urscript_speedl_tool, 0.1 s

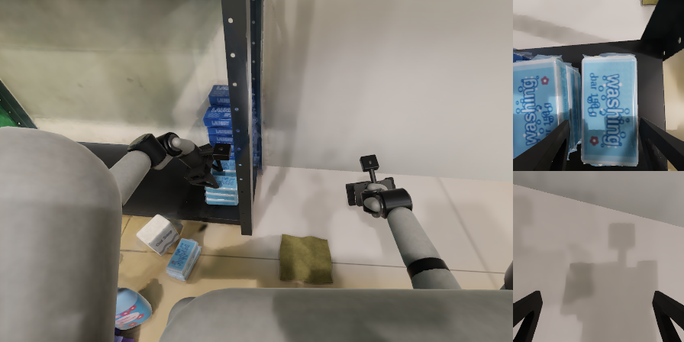R 350 632 518, 14 68 72, 97 -22 2, 89. L -116 560 503, 51 86 6, -11 14 -98, 58. Base. Camera 662, 0 73 69, 100 0 0

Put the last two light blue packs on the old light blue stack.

speedl(in_tool([0.000, 0.000, 0.000, 0.00, 0.00, 0.00]), a=5) # right
rq_move(2) # right
speedl(in_tool([0.026, 0.043, -0.129, 0.32, -0.13, -0.67]), a=5) # left
rq_move(90) # left
set_base([0.000, 0.000, 0.00])
